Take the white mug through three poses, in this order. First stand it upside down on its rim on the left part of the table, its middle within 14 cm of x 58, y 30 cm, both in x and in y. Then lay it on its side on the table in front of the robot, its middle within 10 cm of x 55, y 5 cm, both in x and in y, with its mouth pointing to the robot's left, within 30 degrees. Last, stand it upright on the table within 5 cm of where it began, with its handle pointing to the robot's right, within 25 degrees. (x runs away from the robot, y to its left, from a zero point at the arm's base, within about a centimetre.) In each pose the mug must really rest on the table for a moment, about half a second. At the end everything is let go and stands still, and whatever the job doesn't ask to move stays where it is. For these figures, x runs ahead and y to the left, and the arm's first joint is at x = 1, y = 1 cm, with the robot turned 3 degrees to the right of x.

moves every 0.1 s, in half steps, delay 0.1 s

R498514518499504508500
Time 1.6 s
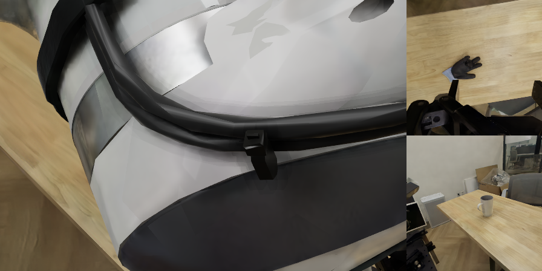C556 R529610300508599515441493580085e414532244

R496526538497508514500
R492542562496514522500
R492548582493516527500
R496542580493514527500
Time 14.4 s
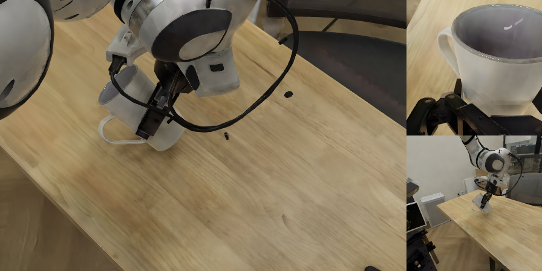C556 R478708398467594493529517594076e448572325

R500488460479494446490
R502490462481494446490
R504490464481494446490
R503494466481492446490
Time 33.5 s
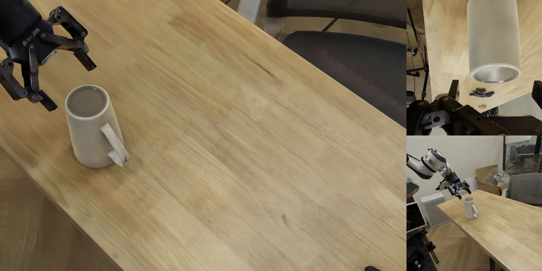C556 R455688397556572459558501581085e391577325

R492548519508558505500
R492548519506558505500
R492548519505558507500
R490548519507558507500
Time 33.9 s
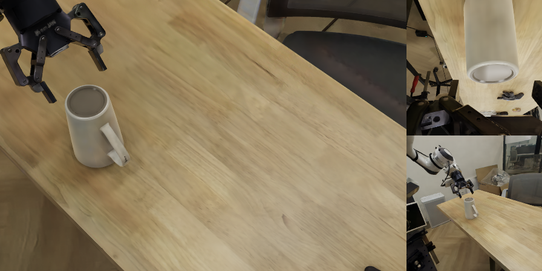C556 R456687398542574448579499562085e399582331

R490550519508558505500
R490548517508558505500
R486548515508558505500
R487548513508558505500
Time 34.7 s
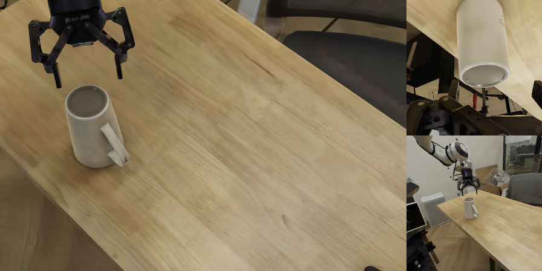C556 R459688399509581442599497510085e413587336

R483546510506552505500e523548516
R485544511502536504500
R483544508500520502500
R479544510498510502500
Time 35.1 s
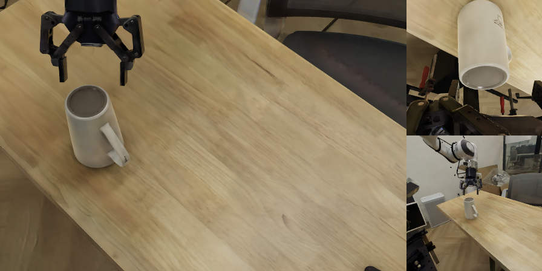C556 R460688399496583444600499491085e416587337

R477544510498506502500
R479544510498506502500
R479544508498506502500
R485540507
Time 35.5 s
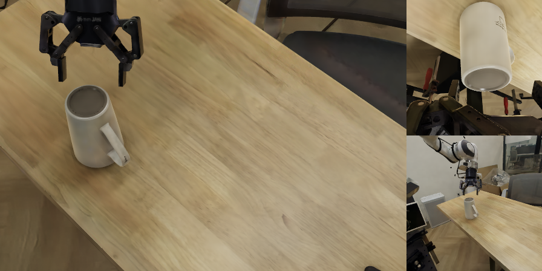C556 R458689400494583444599499489085e416589337

R494532503
R500520502
R502508500
R504498500
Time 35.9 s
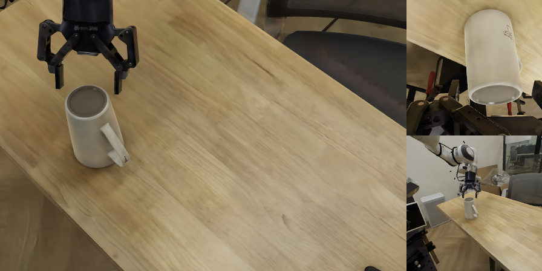C556 R457694400495582443599498489085e416593338

R502492500
R500492500
R498494500
R494496497
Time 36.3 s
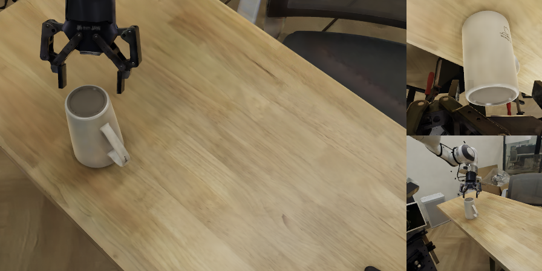C556 R458694400495582443599498488085e417593338

R494496497
R494496497
R494496497
R494496497
R494498497
R494498495
R495512489498500502500
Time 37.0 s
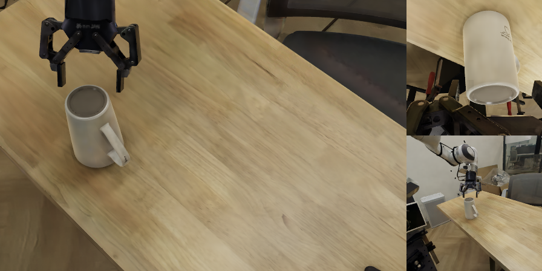C556 R457693401494582444599499488085e417593338

R496524483496500502500
R498532480
R500536478
R504538480e472524501
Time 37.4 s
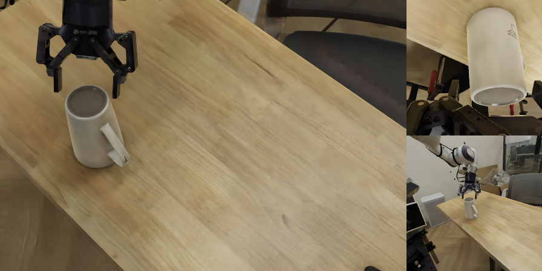C556 R456696398492581442599501487085e416593338

R506538482e466526503
R510538485500496496500
R512540485501494494500
R513534491501494494500
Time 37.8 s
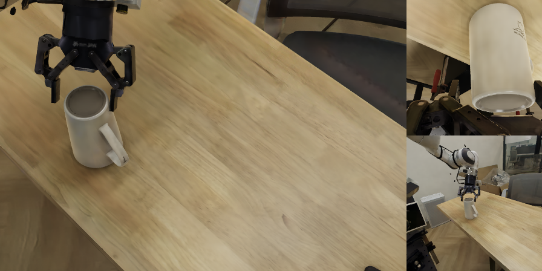C556 R454699395489580441599502485085e414594338

R515528495503492494500
R516520500503492494500e474524501
R518516502503492494500
R518514502503492494500
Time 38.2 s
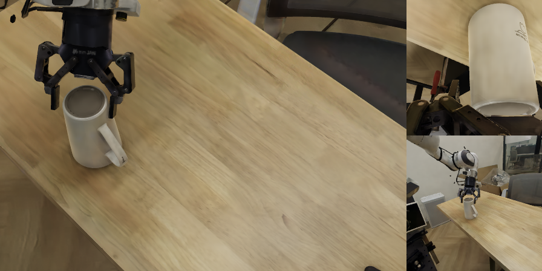C556 R454700394489581442599502485085e412595338

R516514502501492494500
R514514501501494494460e480528502
R510512501500496496460e484524502
R508508501500498496460
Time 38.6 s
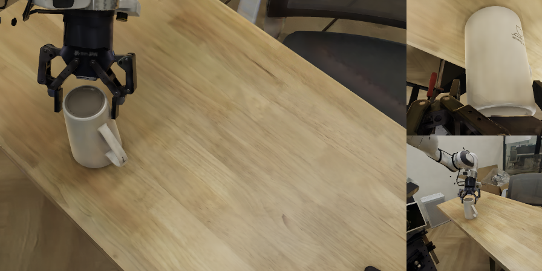C556 R456701394492581442599501487073e410597338

R504506500498498498460
R504506498498500500460
R506506499498502500460
R506506499
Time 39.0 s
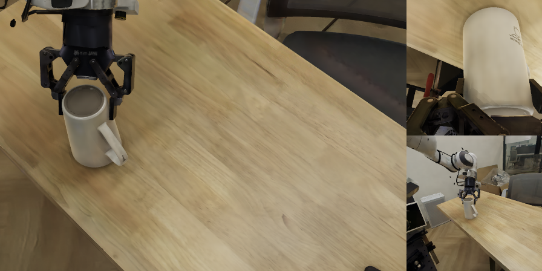C556 R456701395494581442599500489073e408598338

R504506498
R504506498
R504506498
R504498498
R504492498
R504476498
R504462498
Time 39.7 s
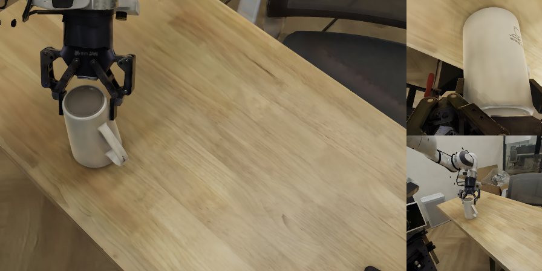C556 R456701394493581442599500488073e408598338

R502462500
R498462502e492490497
R494464501e492490497
R490464501
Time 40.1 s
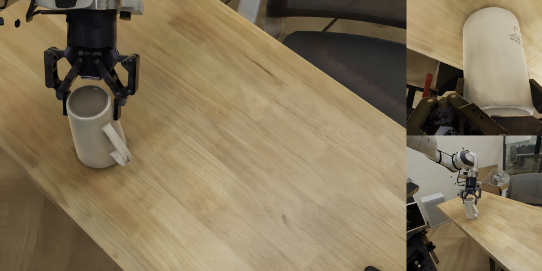C556 R458701394494581442599499487073e408598338

R488468503
R486468503
R487470505
R490478503
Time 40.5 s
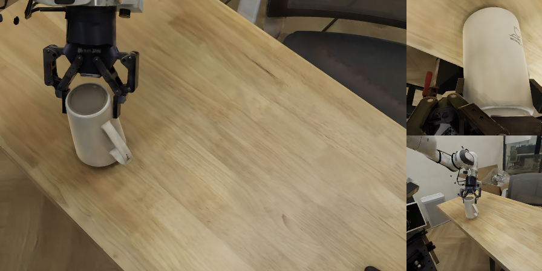C556 R457698394494581441599498488073e408599338

R494486501
R496492500
R496494498
R498496498
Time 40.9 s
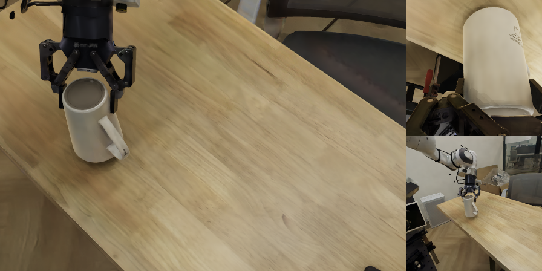C556 R456697395494581441599499489073e407598338

R498498498
hold
R500500496
hold
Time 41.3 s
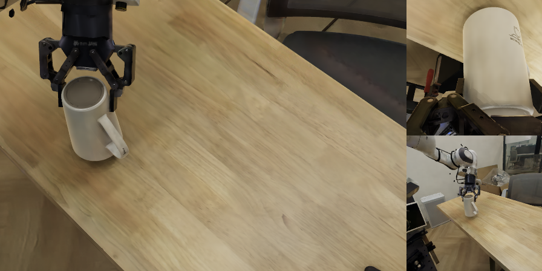C556 R456696395494581441599499488073e407598338

hold
hold
hold
hold
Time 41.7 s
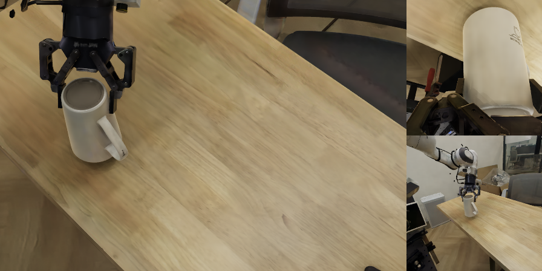C556 R456696394493581441599500488073e408597338

hold
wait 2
R512494497512492501490
R523488492521486506490
R534482483531480509490
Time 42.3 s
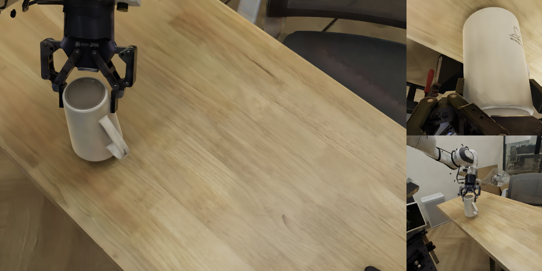C556 R458697395494583445600502491073e407595337

R535478473537478512490
R533478469541478514490
R533482467543476514490
R533486467543476514490
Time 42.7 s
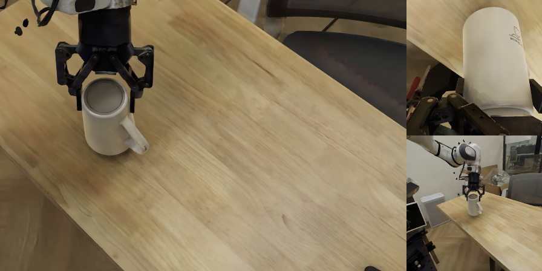C556 R465696393493592461599509505073e403585333

R535488469543476512490
R539488474545476512490
R540488478545474512490
R542488482547474513490
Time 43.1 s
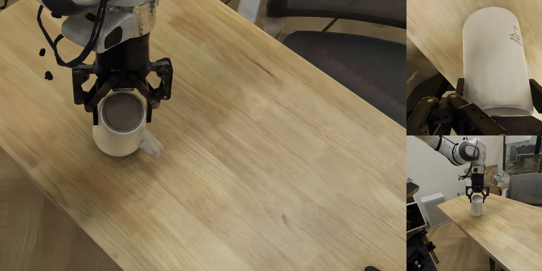C556 R472697388490597480597515521073e403575329

R542488486547474513490
R545488492547476513490
R547490497549476515490
R550490501549476515490
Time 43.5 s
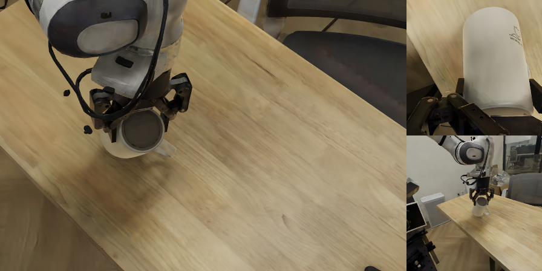C556 R477698384484599499591515538073e408568326

R554490503551476515490
R558488504551476515490e598460482
R558488506551476513490
R560488508549478513490
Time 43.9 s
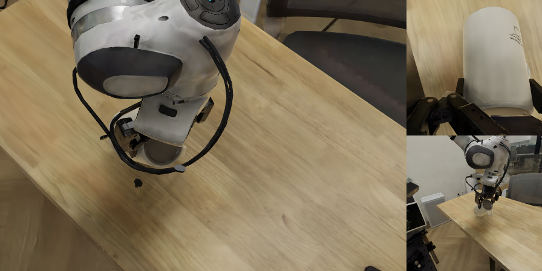C556 R484700382474595518583513554073e420565325

R560490508549478513490
R556492508549476513490
R557496510549476515490
R559500514549476515490
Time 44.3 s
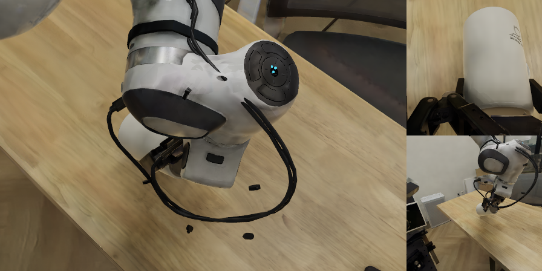C556 R490702379463586534574505567073e434564324

R565504516549476513490
R571516515547476513490
R571528513545476512490
R571540511545476512490
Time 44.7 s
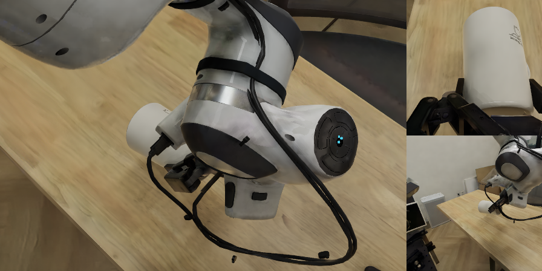C556 R496700379450572548564493576073e448568323

R569548509543476512490
R565554508541476512490
R559556510537478512490e607616493
R551552511531482511490e592608489
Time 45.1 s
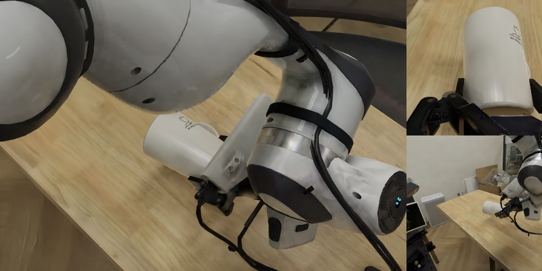C556 R503705378440558555555480581073e462579322

R537550512521488508490
R525544509512492505490
R513538507504494502490
R507532507
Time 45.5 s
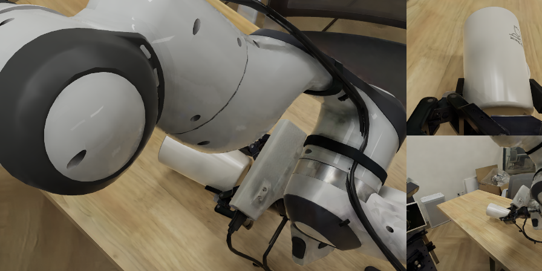C556 R507710379436552557552474581073e470587321

R505530507
R508530503
R508532499
R508536499
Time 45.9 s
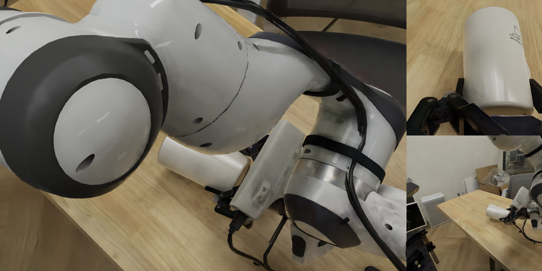C556 R507712380435552556551474582073e471589321

R510532499
R510526501
R512522501
R512518501
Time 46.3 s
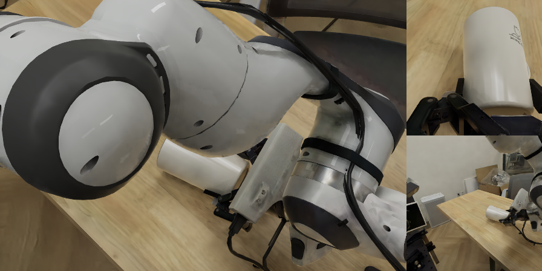C556 R506714379435552555550475583073e471591322

R512518501502502502514
R512518501502502502512
R512516501502502502512
R508514499502502502507
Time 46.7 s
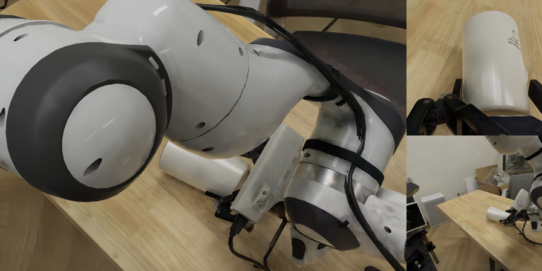C556 R507714380435551557551474582085e472592322

R505514494
R501514494
R498510498
R498504500
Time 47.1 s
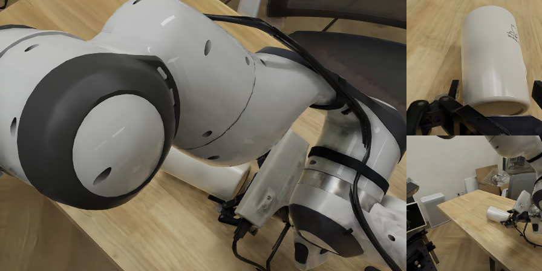C556 R508716379435550557552474581085e473594321

hold
hold
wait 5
R503494492495502493500
R509490487491504487500
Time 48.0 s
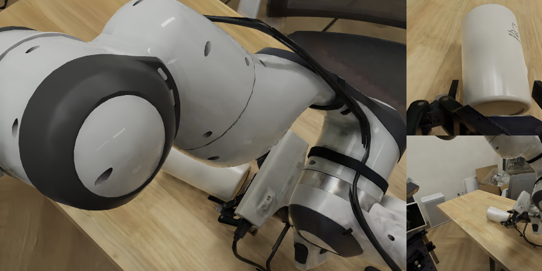C556 R508716380435550557552474582085e472594322

R512484481486508477500
R510474479483512468500
R500466482480514462500
R490462483478516458500
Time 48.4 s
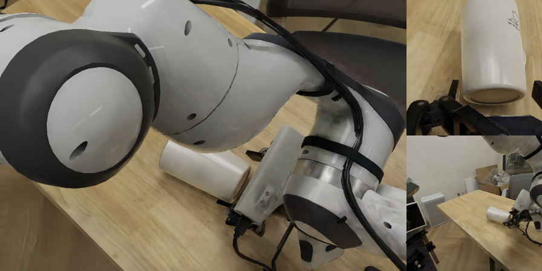C556 R513716378445564554550474582085e465588324

R477466488476516457500
R469472489476518457500
R467478491478518460500
R467480489478518460500e404426495
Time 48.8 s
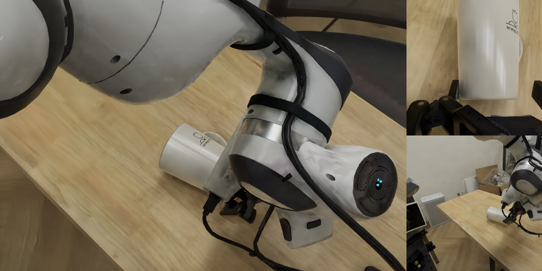C556 R512713379466581549549471582085e451578327

R471482487478520462500
R475480489478520462500
R475480491478520462500
R477480492478520462500
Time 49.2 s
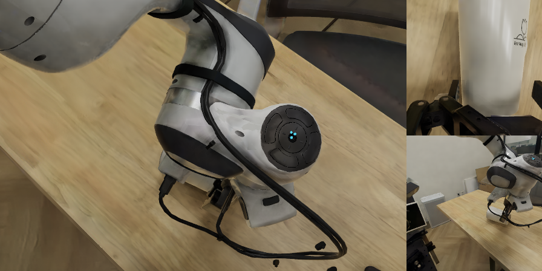C556 R509713379490591540549470582085e437572328

R479482494478520462500
R479484494478520460500
R482486496478520460500
R484492494478518460500
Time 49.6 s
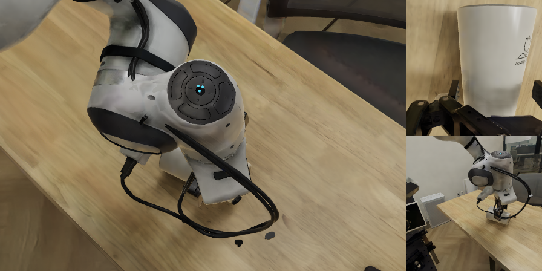C556 R506711380513595529550468580085e423572330

R490498495476518457500
R495504493472516457500
R505514494474514459500e402578520
R513522495478512462500
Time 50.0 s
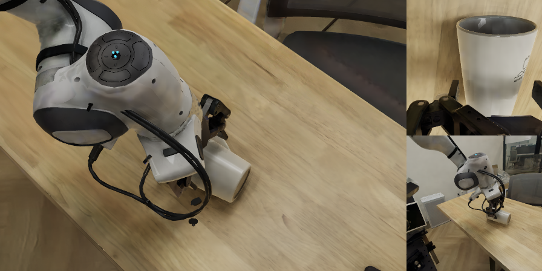C556 R503710381533593517552467579085e410577331

R523530494483508472500
R531532495490504483500
R536528500493502489500
R532526503496500496500
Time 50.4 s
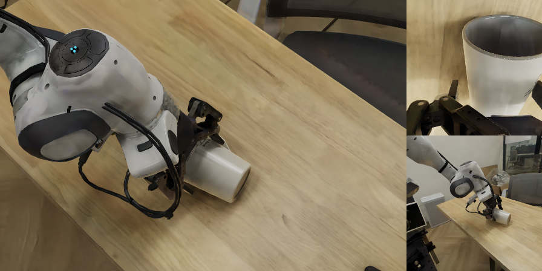C556 R504714380543590510551466579085e401586333

R526518505
R520514506
R511512507
R507510507
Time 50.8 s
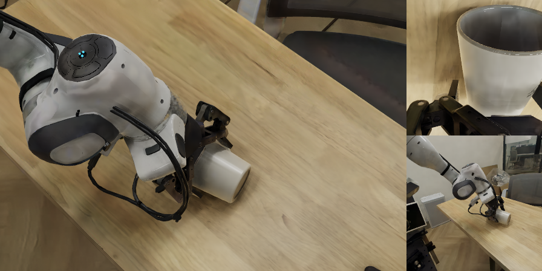C556 R507716380544589510551466579085e402589334

R503510506
R504510504
R506510503498498500460
R506506503498500498460
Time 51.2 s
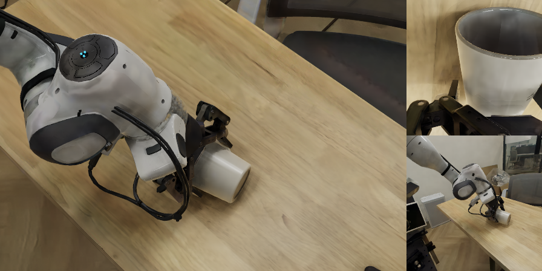C556 R506717380544589510551467579083e403589335

R506502501498500498460
R502502500500500500460
R500502500500500500460
R500502498500502500460
